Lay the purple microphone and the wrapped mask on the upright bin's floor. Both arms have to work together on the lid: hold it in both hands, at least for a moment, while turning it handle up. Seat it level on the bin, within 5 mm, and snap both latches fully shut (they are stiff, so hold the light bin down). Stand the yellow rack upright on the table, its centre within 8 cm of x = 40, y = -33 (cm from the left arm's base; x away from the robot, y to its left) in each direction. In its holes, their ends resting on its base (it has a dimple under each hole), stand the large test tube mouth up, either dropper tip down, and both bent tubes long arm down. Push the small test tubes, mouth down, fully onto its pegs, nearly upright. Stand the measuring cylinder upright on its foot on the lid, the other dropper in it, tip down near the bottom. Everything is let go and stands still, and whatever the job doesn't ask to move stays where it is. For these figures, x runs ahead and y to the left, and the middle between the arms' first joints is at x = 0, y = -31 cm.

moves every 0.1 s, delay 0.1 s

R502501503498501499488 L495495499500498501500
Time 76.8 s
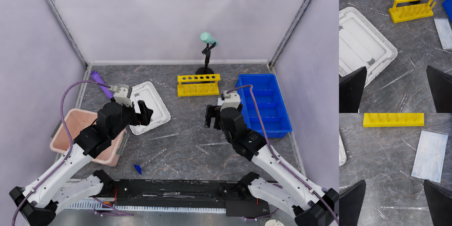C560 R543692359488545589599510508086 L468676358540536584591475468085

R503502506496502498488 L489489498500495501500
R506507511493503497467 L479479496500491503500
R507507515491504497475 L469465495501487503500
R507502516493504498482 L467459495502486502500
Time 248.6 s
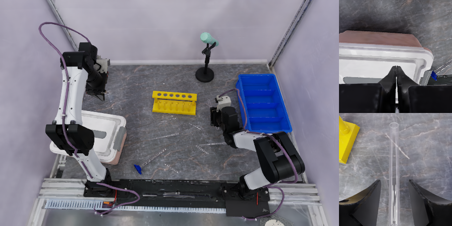C560 R550730382484548586598500518042 L423684375502597523600500490000

R501476505481500496500
R500487505475499495500
R501494503471499494500
R502503502468500494500
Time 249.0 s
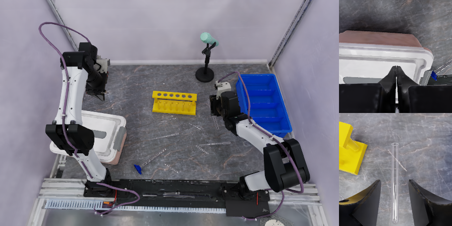C560 R549716387486556582598499518042 L423684375502597523600500490000

R503509500466500494500
R503510500467500494500
R503509501467500495500
R502510502468500495500
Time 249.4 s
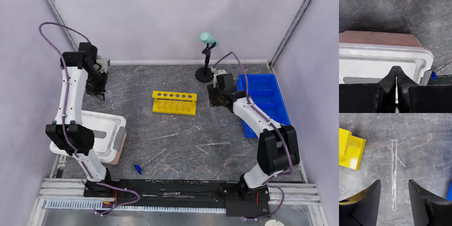C560 R548713391489576564598498519042 L423684375502597523600500490000

R502511502469501496500
R503515500469501496500
R503517499469501496500
R504520498469502497500
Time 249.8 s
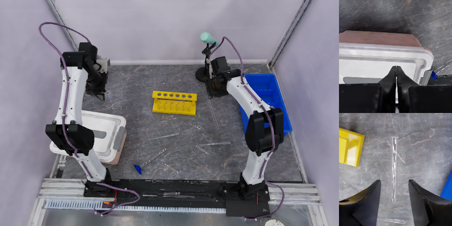C560 R547713396493590544598498520042 L423684375502597523600500490000

R504522496469502497500
R505524491471502497500
R505524489472502497500
R506528484475502497500
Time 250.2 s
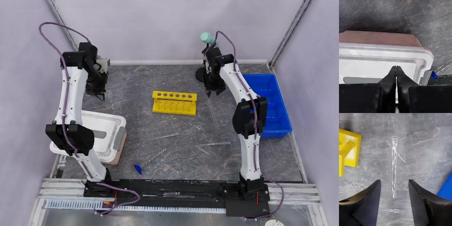C560 R546718400497597523598499520042 L423684375502597523600500490000

R505529484479503498500
R506526482483503499500
R505522487487503500500
R504518493491503500500
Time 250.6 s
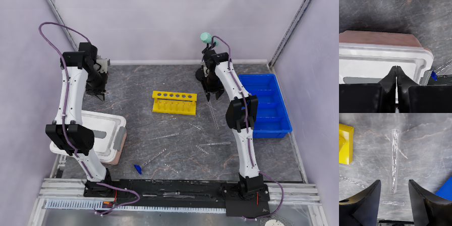C560 R547724398500600506598499521042 L423684375502597523600500490000

R503517497492503501500
R503518497492503500500
R503519497493503500500
R503516496493503501500
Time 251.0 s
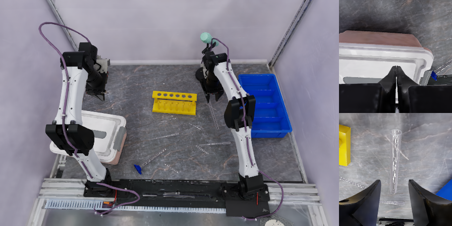C560 R547727397501600502598499521042 L423684375502597523600500490000

R503515495494503501500
R503517495493503500500
R503517496493503500500
R503516496494503500500
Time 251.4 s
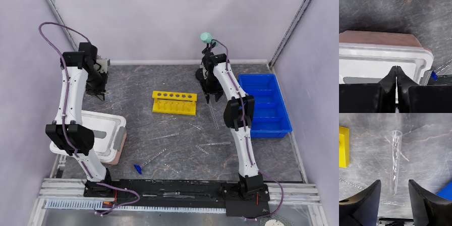C560 R547729397501600501598499521042 L423684375502597523600500490000

R503513496495503501500
R503509496496503501500
R503508496496503501500
R503506498497503501500
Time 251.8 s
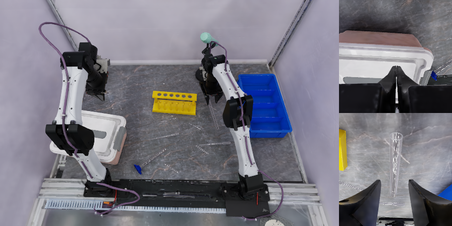C560 R547731397502600498598499521042 L423684375502597523600500490000

R503506498497503501500
R502506498497502501500
R501506497497501500500
R499504498
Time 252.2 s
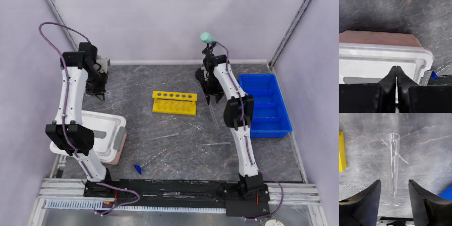C560 R548732397501600497598500518042 L423684375502597523600500490000

R498501499
R498498500
R499496500
R500497501
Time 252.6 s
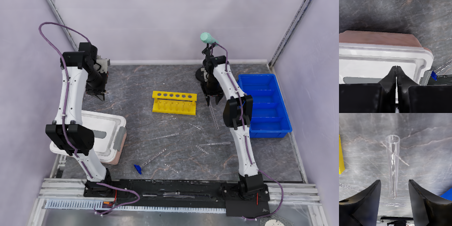C560 R548733396501600495598500518042 L423684375502597523600500490000

R500497501
R500497501
R500498501
hold
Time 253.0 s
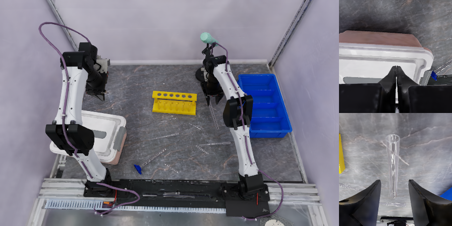C560 R548733397501600495598500518042 L423684375502597523600500490000

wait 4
R500500499
R500502498
R501506495499500500500
R500507495
R499505498502501501500
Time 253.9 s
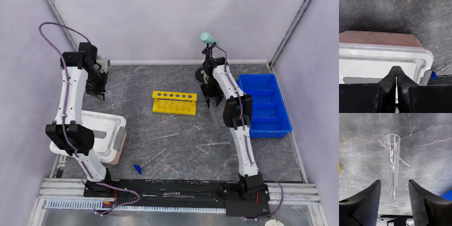C560 R548737394502600490598500518042 L423684375502597523600500490000

R498502500503501501500
R497498504505501501500
R497499504504501501500
R497500503504500501500
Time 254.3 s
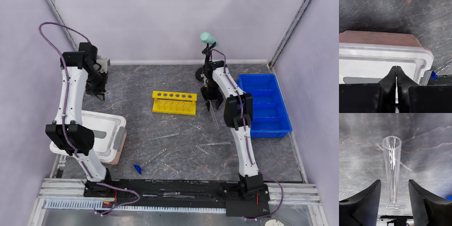C560 R549740392502599489598500518042 L423684375502597523600500490000

R497497504504500501500
R497499503504500501500
R497498505504500501500
R497498504504500501500
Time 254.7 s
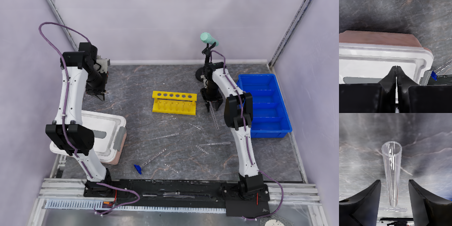C560 R549742392502599489598500517042 L423684375502597523600500490000

R497498504504500501500
R497500503503500501500
R497499503503500501500
R497499503503500501500
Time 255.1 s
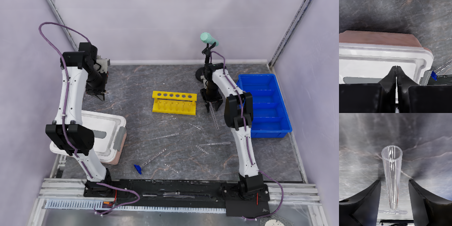C560 R549743392502599489598500517042 L423684375502597523600500490000

R497499503
R497499503
R497499503
R497499503
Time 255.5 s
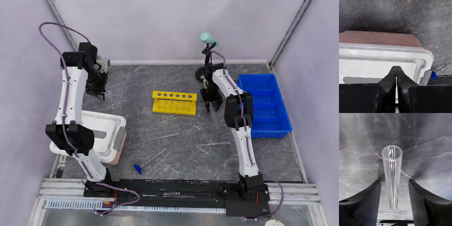C560 R549743392502599490598500517042 L423684375502597523600500490000

R498499503
R498499503
R498500503
R498499503
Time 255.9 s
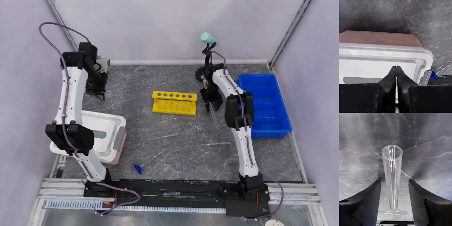C560 R549743392502600491598500517042 L423684375502597523600500490000

R498499502
hold
hold
hold
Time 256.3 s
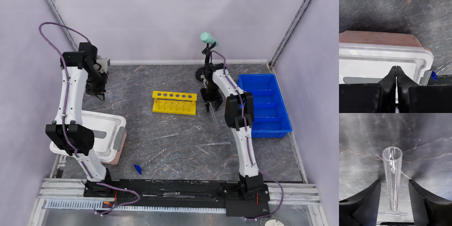C560 R548743393501600492599500517042 L423684375502597523600500490000

R499500500500500500460
R499500499500500500460
R499500499499500500470
R500500497498500500483
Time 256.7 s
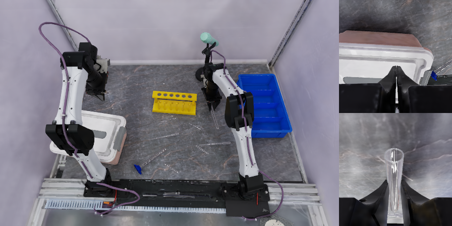C560 R548743394501600493599500517018 L423684375502597523600500490000

R500500498499500500483
R501500498499500500483
R501500498
R501500498
R501500498
R501500498
R501500498
R501500498
hold
R501495499
R501490499
R501479499
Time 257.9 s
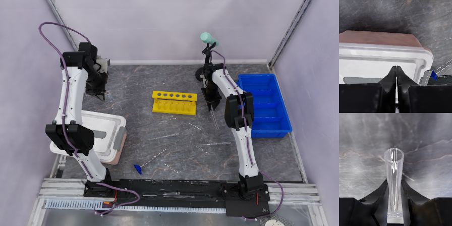C560 R548743393501600493599500517018 L423684375502597523600500490000

R500467500
R499460502505499500490
R499460499507498499490
R498463495510496498490
